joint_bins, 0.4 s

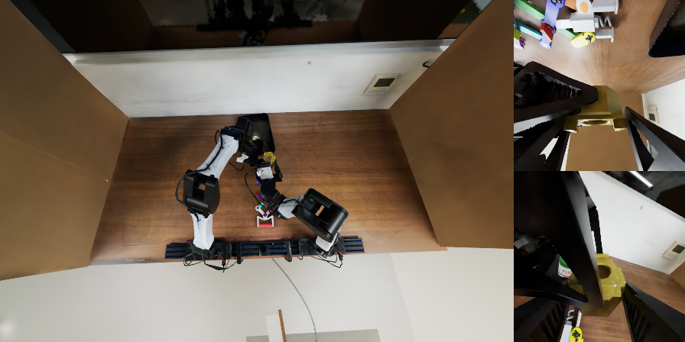R joints 48 109 34 68 55 -13, 367 -36 149, 99 -11 -8, -8 -94 35, 61. L joints -21 122 104 -59 48 -110, 381 -28 164, -14 -74 -66, 99 -13 -6, 69. Camera 28 26 910, 37 0 -93, -4 -100 -1

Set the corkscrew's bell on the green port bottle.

129 129 129 128 128 128 52 138 126 138 106 130 139 184
